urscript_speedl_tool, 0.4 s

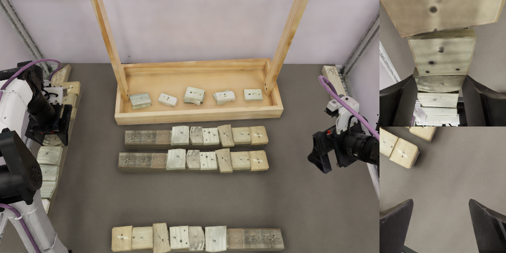R 340 678 328, -34 72 60, 87 0 50, 80. L -411 775 407, -1 100 2, 100 1 1, 60. Camera 875, -1 86 51, 100 1 0

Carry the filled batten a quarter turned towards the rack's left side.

speedl(in_tool([0.000, 0.000, 0.000, 0.00, 0.00, 0.00]), a=5) # right
rq_move(22) # right
speedl(in_tool([-0.001, -0.003, 0.026, -0.01, -0.01, 0.01]), a=5) # left
rq_move(199) # left
